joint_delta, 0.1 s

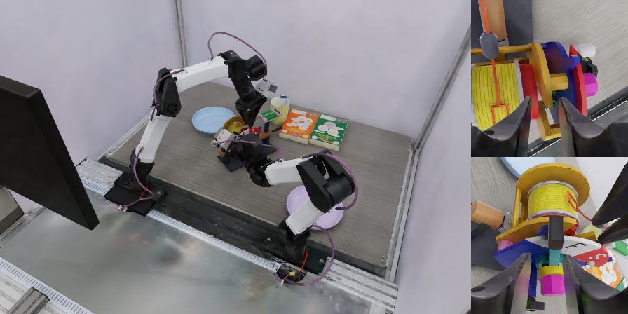R joints 63 70 27 32 13 -44, 220 4 187, 63 76 -17, 61 -34 72, 26. L joints -37 120 125 -74 10 -11, 332 11 199, 16 -35 -92, -48 -84 24, 19. Camera -623 -412 1006, 65 33 -69, 45 -89 0

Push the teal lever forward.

R490524527512480498501 L500481461534501499499
